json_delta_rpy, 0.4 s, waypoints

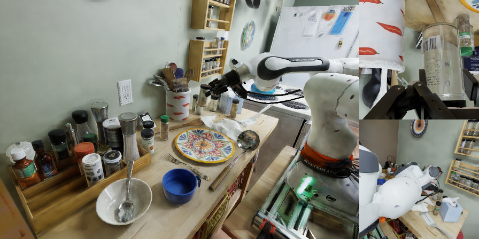R 505 -21 197, 53 68 -51, -80 60 -2, 48. Camera 19 661 460, 62 -64 -45, -70 -71 5

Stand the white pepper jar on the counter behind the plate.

{"arm": {"position": {"x": -90.2, "y": 106.7, "z": -31.2}, "rotation": {"roll": 3.4, "pitch": -1.5, "yaw": 11.4}, "grip": 0.08}}
